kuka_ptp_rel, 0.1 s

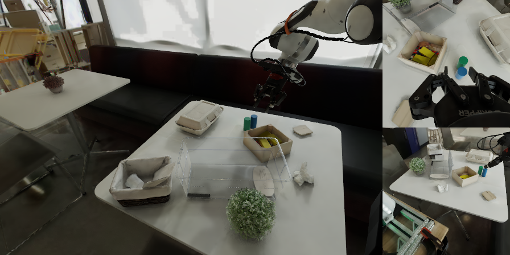R joints -34 58 -14 -69 47 94 40, 575 -335 104, 14 67 -73, 98 -21 -1, 56. Camera 272 471 573, 55 -62 -56, -77 -63 -7

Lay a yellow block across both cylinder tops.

PTP_REL {A1 3.76, A2 -3.90, A3 -0.87, A4 -6.14, A5 -3.77, A6 4.23, A7 -4.16}
GRIP(56.4)
